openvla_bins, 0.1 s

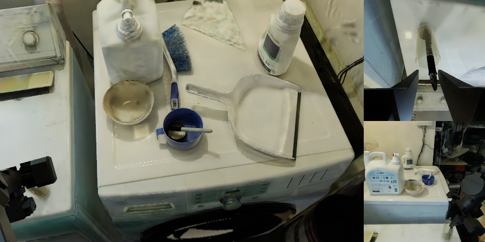R -389 130 778, -15 -1 99, -96 26 -15, 32. Camera 784, 0 -50 -86

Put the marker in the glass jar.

128 128 128 128 128 128 95
